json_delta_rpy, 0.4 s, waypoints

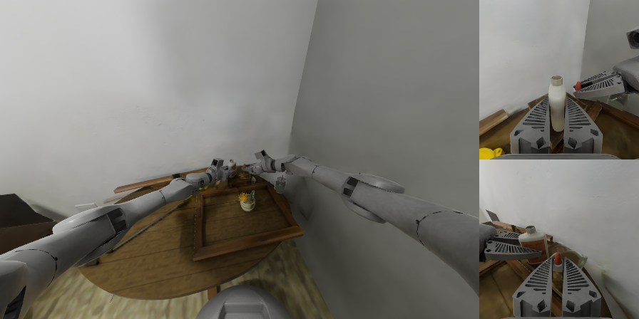R 789 -18 166, 59 63 -50, 73 -68 0, 27. L 777 66 168, 80 -49 -34, -53 -85 -1, 37. Base. Camera 51 22 706, 84 0 -54, -1 -100 0

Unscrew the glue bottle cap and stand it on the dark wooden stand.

{"right": {"position": {"x": 8.7, "y": -0.2, "z": -21.9}, "rotation": {"roll": -0.2, "pitch": 0.3, "yaw": -6.0}, "grip": 0.17}, "left": {"position": {"x": 13.1, "y": -2.7, "z": -1.5}, "rotation": {"roll": -0.5, "pitch": -0.2, "yaw": 5.4}, "grip": 0.26}, "base": {"forward": -0.2, "left": 0.1, "turn_left": 0.0}}
